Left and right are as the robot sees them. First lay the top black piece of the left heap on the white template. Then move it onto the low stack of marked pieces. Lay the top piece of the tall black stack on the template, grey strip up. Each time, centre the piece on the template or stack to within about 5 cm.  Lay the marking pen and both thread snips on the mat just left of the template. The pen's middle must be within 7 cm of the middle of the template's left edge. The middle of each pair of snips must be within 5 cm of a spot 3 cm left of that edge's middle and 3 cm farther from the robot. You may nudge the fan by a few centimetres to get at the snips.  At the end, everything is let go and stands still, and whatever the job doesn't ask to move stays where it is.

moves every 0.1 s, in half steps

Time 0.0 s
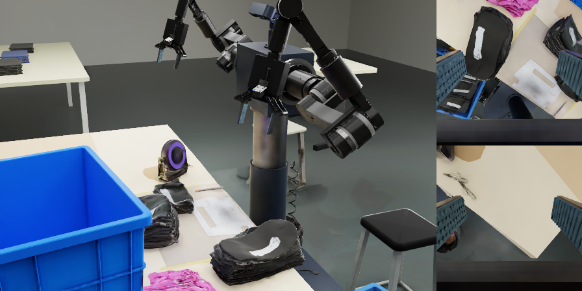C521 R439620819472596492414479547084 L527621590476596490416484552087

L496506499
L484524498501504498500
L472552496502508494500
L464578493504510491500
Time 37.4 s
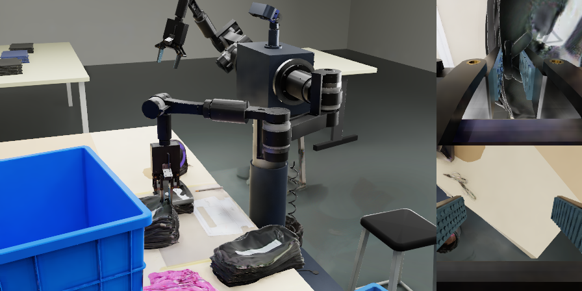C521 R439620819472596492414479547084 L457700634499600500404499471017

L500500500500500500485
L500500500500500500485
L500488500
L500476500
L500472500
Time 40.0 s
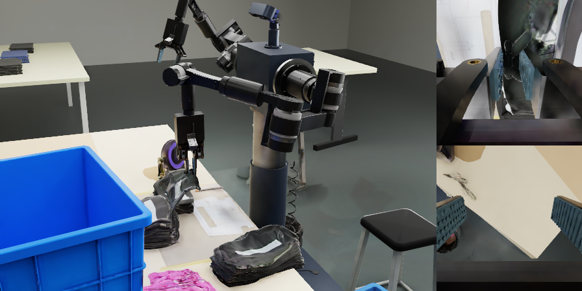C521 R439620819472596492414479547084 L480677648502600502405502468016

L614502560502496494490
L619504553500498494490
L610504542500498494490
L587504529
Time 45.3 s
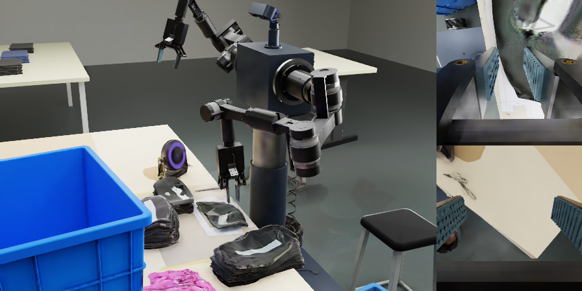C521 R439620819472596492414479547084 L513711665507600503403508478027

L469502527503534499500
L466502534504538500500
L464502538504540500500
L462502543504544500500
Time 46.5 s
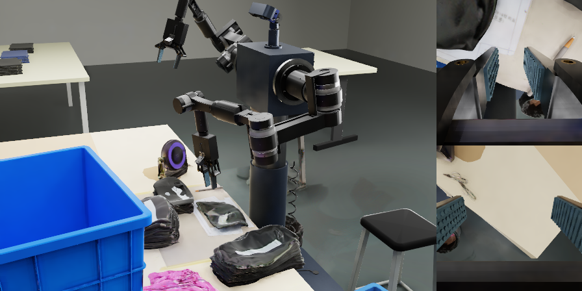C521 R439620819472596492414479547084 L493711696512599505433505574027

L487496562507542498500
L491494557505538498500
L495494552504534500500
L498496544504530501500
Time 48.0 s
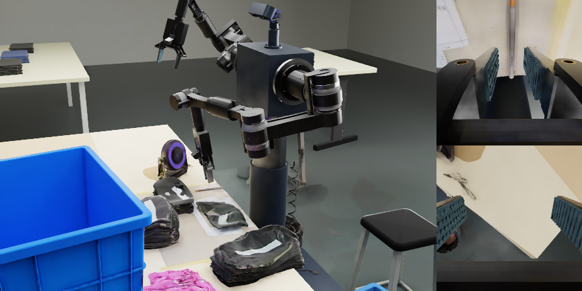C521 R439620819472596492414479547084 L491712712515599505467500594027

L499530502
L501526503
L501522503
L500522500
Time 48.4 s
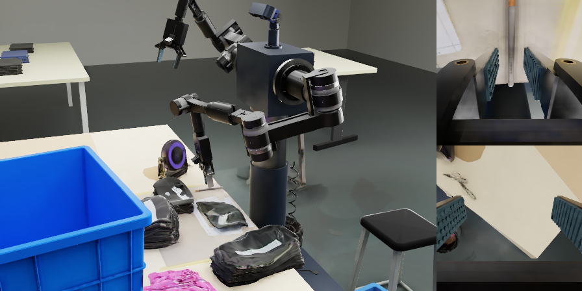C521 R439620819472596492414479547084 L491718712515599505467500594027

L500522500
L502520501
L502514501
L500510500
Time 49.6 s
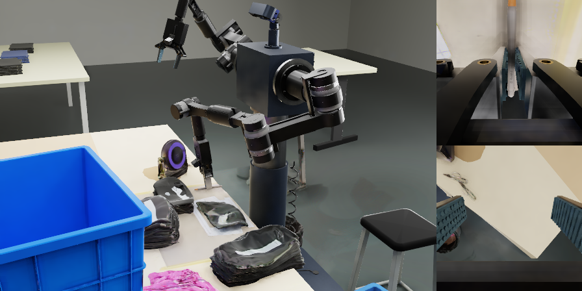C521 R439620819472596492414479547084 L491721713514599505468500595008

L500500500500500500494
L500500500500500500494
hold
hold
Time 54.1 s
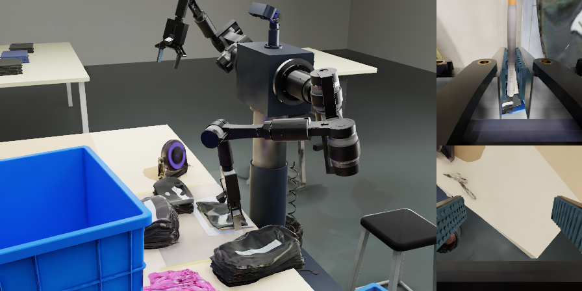C521 R439620819472596492414479547084 L518715622516599502483500598008

L500524500
L500528500
L500528500
L502518501
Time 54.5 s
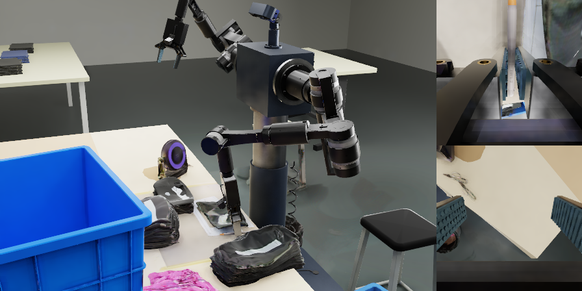C521 R439620819472596492414479547084 L518721622516599503482500598008

L502506501500502500516
L501500498500502500516
L498500499500500500514
hold
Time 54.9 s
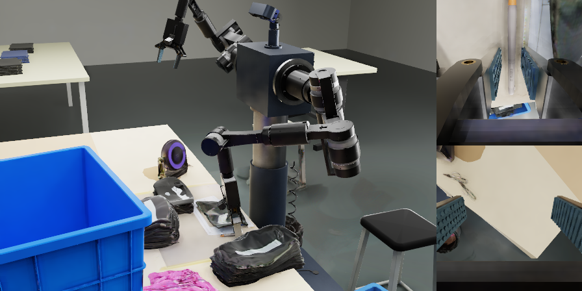C521 R439620819472596492414479547084 L518722622516599502483500599021

L500488500
L500476500
L500472500
L500472500
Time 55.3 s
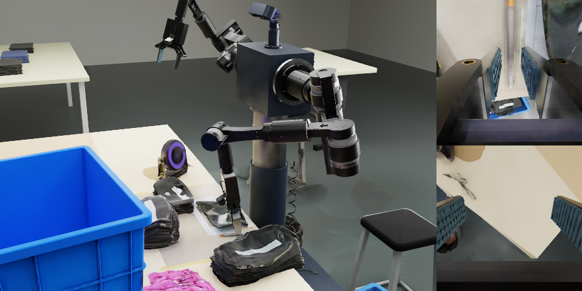C521 R439620819472596492414479547084 L518717622516599502484500599021

L500478500
L498478499
L498474499
L500472500
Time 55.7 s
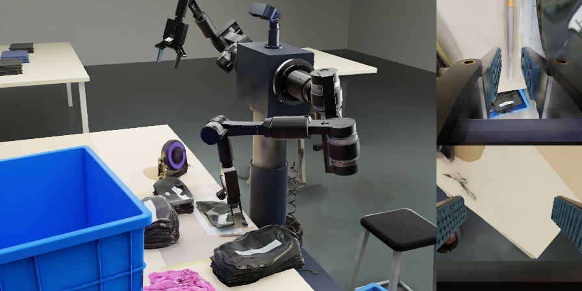C521 R439620819472596492414479547084 L518712622516599502484500599021

L500472500
L500484500
L498496499
hold
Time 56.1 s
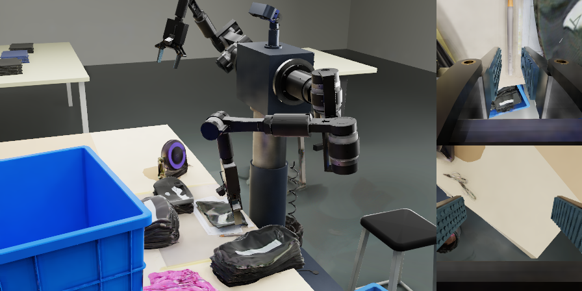C521 R439620819472596492414479547084 L518709622515599502484500599021

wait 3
R498504499
R492520499507500498500
R484540498515500495500
R478560496521498491500
R474580495524496488500
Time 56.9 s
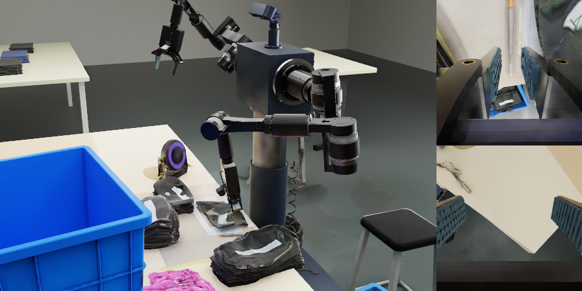C521 R435630818477597503413478544084 L518709622516599502483500599021

R477598493528494487500
R481612493530490488500
R488624491533486487500
R500636489532482484500
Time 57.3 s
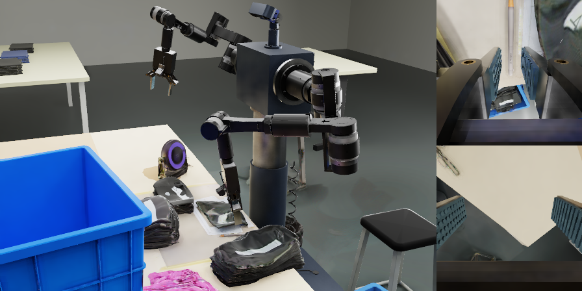C521 R431654817484596523408478531084 L518709622516599502483500599021

R516644487530478483500
R529646485526474482500
R542644484522472483500
R554638482517472483500
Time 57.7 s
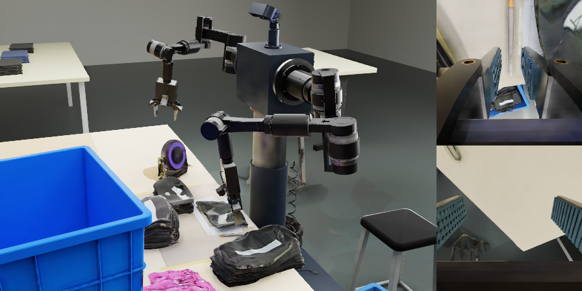C521 R438684813490592537402485510084 L518709622516599502483500599021

R563630479513472482500
R570616479509474482500
R571598482506478485500
R564578484505482487500
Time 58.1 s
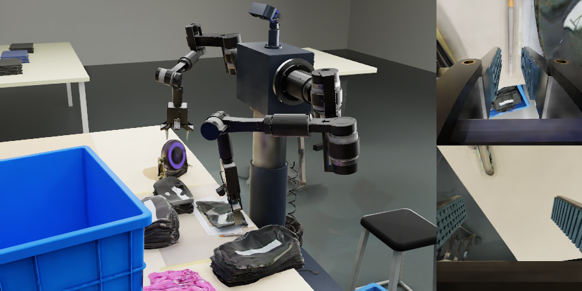C521 R451707809493591542400496492084 L518709622516599502483500599021

R550556487502486490500
R531532492500492494500
R511512498
hold
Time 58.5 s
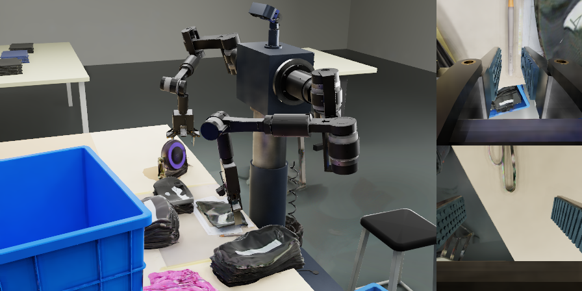C521 R457713808495591542401500487084 L518709622516599502483500599021

hold
hold
hold
R500512500500498500460
R499524502500498500460
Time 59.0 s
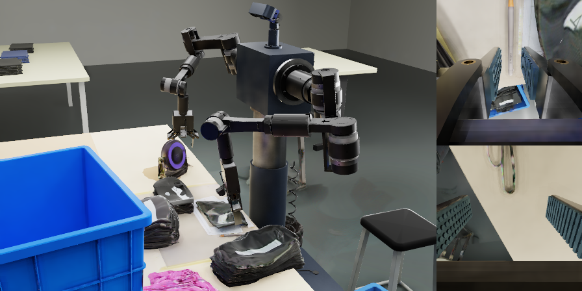C521 R457714808494591542401500486066 L518709622516599502483500599021

R499526502500498500460
R500522500500498500470
R500514500500498500489
R502512501
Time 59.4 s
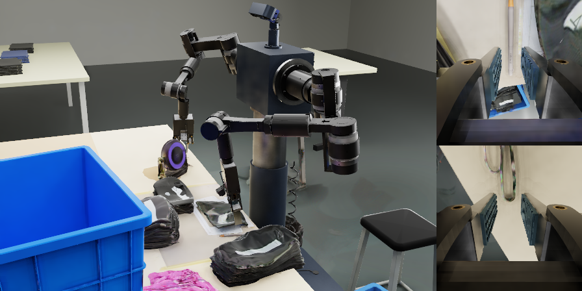C521 R457718808494591542401500485026 L518709622516599502483500599021

R500516500
R500516500
R500510500
R500506500
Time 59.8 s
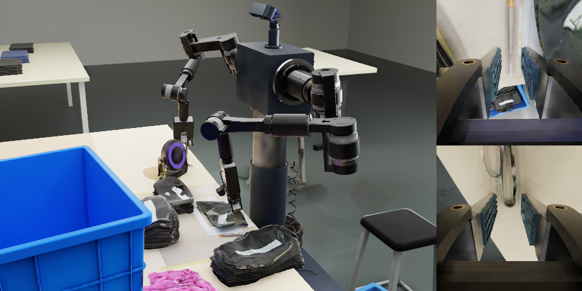C521 R457721808494591542401500485026 L518709622516599502483500599021

R500506500
R500506500
R500502500500500500474
R500500500500500500474
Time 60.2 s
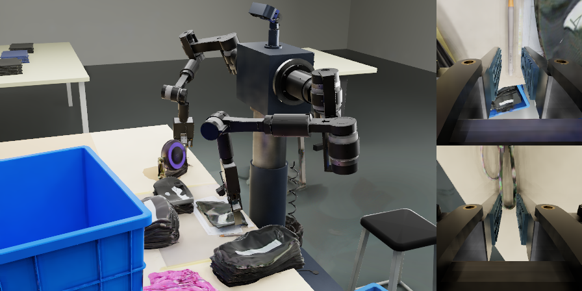C521 R457722808494591542401500485015 L518709622516599502483500599021

R500500500500500500484
R500500500500500500490
R500500500500500500490
R500500500500500500490
R500488500
R500476500
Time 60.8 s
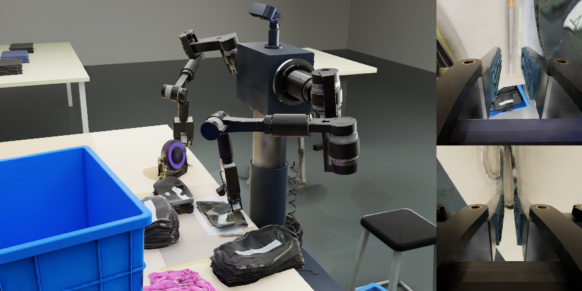C521 R457720808494591542401500485010 L518709622516599502483500599021

R500472500
R500472500
R500480500
R500492500
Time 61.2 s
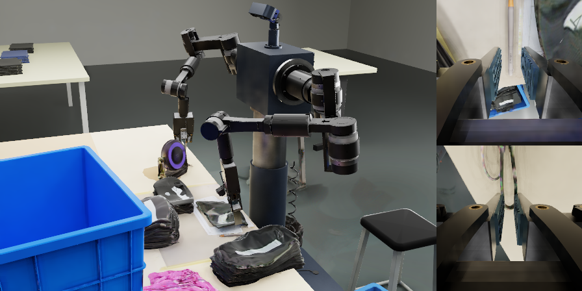C521 R457716808494591542401500485010 L518709622516599502483500599021

hold
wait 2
R504500491
R513498466499498502490
R527496435496492505490
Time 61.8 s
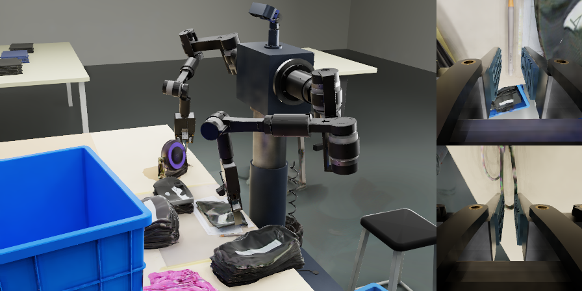C521 R458715805493591541401499485010 L518709622516599502483500599021

R538494410495488507490
R550490395495488509490
R562484393493486508490
R566482399491486507490
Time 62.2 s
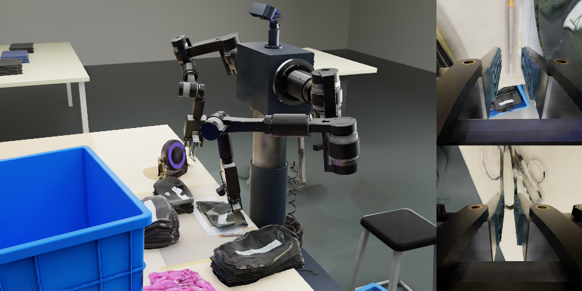C521 R470713782483592536403492476010 L518709622516599502483500599021

R563482413491488507490
R553482434493490506490
R535488460495494502490
R515496484
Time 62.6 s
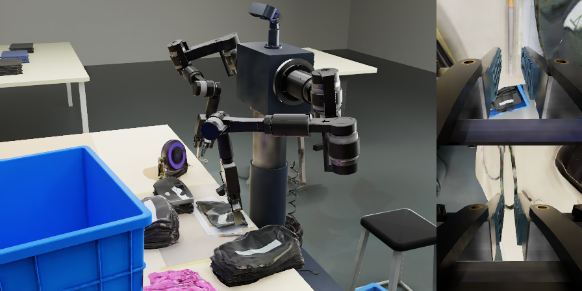C521 R479710771479593531405488471010 L518709622516599502483500599021

hold
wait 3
R497502492500496500490
R492506469503488499490
R487512439503478499490
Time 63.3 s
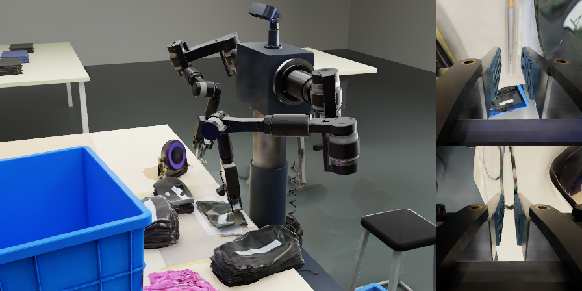C521 R478710768478593530406488468010 L518709622516599502483500599021

R486518411503468497490
R491520394503460497490
R498518380505456498490
R507514374508454497490
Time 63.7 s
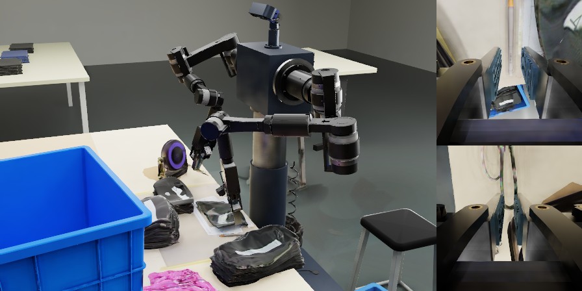C521 R475714744471592526422493438010 L518709622516599502483500599021

R517510376508454497490
R523504383507456498490
R529500395507460498490
R530496415506466500490
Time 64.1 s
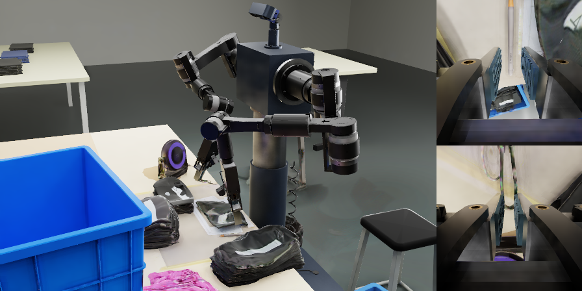C521 R479715721465591521445498417010 L518709622516599502483500599021

R526494437506474500490
R518496464504484500490
R508498486
hold
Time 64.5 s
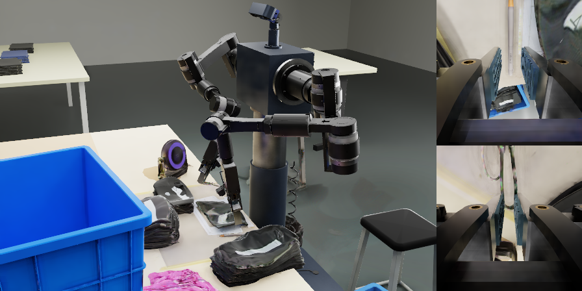C521 R483715714463591520453500411010 L518709622516599502483500599021

hold
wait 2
R500510500
R500520500
R500522500
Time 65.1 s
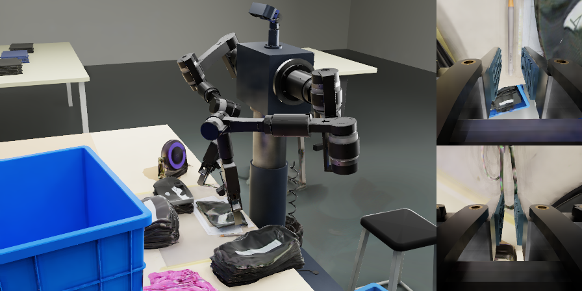C521 R482717714463591520454500411010 L518709622516599502483500599021

R502520501
R502518501
R500514500498502499490
R500510500
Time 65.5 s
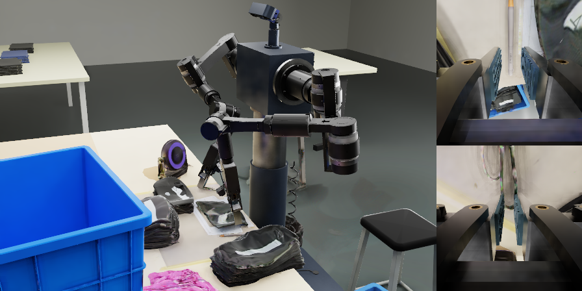C521 R482720714463591520453500412010 L518709622516599502483500599021

R500506500500500500516
R500502500500500500516
R500500500500500500515
R500500500500500500506
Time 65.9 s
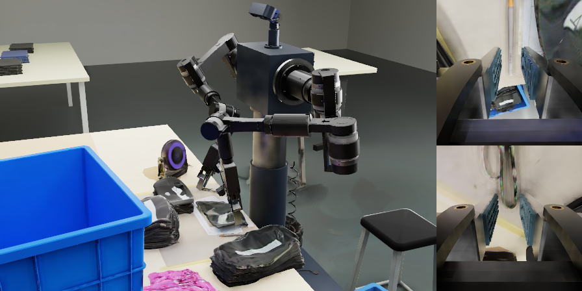C521 R482721714463591520453500412023 L518709622516599502483500599021

R500488500
R500476500
R500470500
R500470500
